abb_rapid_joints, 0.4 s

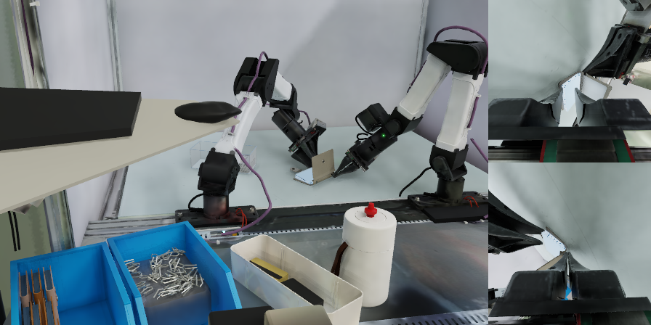R joints 33 85 21 17 -12 78, 224 -80 17, 45 53 -72, -47 -54 -70, 0. L joints -33 141 112 -65 49 18, 289 -25 30, -45 -61 -65, -55 -39 74, 23. Camera -1033 393 534, 93 -14 -35, -15 -99 0
T_ROB_R: MoveAbsJ [33.0,84.9,20.7,16.8,-11.8,78.2], vmax, fine, tool0;
T_ROB_R: g_MoveTo 0.0;
T_ROB_L: MoveAbsJ [-32.9,141.5,111.7,-64.6,48.9,17.8], vmax, fine, tool0;
T_ROB_L: g_MoveTo 23.1;

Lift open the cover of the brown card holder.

T_ROB_L: MoveAbsJ [-32.5,142.6,113.9,-66.2,49.3,18.9], vmax, fine, tool0;
T_ROB_L: g_MoveTo 22.8;
